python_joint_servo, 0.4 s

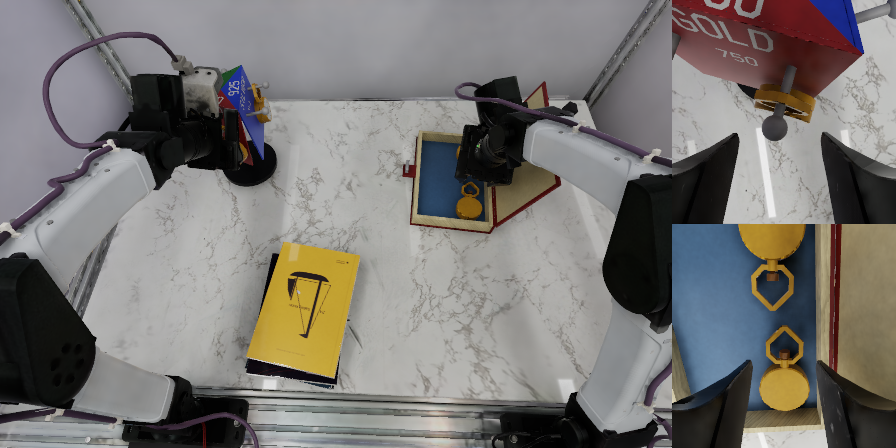R joints 13 119 90 -34 12 21, 467 -211 62, 49 -9 -87, -17 -98 0, 51. L joints -2 93 71 -19 4 5, 444 286 164, 74 -9 -66, -12 -99 0, 66. Camera -3 24 704, 48 7 -87, 5 -100 -5
right.servo_j([0.232, 2.073, 1.575, -0.590, 0.211, 0.366])
right.gripper.move(0.051)
left.servo_j([-0.032, 1.625, 1.235, -0.334, 0.063, 0.079])
left.gripper.move(0.066)

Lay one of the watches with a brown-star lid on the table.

right.gripper.move(0.050)
left.servo_j([-0.018, 1.567, 1.212, -0.425, 0.081, 0.093])
